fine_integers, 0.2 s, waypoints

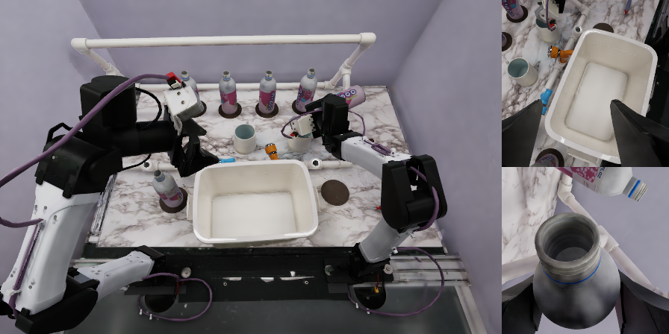R 504 -257 178, 90 -1 -43, 41 36 84, 64. L 200 108 404, 37 -85 -38, -92 -40 0, 74. Camera -112 25 855, 49 -1 -87, -2 -100 0
50417,-25685,17808,11923,17328,7413,6366,20040,10792,40417,18387,-12015,12366,7398

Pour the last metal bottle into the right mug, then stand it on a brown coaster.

47561,-26698,16515,15685,14595,7735,5691,20027,10778,40425,18380,-12021,12366,7355
